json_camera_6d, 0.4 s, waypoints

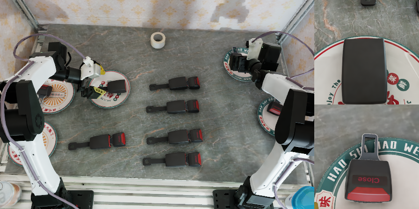R 355 -188 920, -5 -46 89, 100 -4 4, 73. L -212 -88 862, 80 14 58, 12 91 -39, 82. Camera 839, 2 -40 -92
{"right": {"position": [0.355, -0.188, 0.920], "rotation": [-0.012, -0.887, -0.462, 0.999, -0.035, 0.042], "gripper": 0.073}, "left": {"position": [-0.212, -0.088, 0.862], "rotation": [0.586, -0.379, -0.716, 0.118, 0.914, -0.388], "gripper": 0.082}}

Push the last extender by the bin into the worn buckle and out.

{"right": {"position": [0.358, -0.195, 0.931], "rotation": [-0.003, -0.880, -0.474, 0.999, -0.022, 0.035], "gripper": 0.069}, "left": {"position": [-0.208, -0.090, 0.876], "rotation": [0.589, -0.361, -0.723, 0.123, 0.924, -0.362], "gripper": 0.083}}
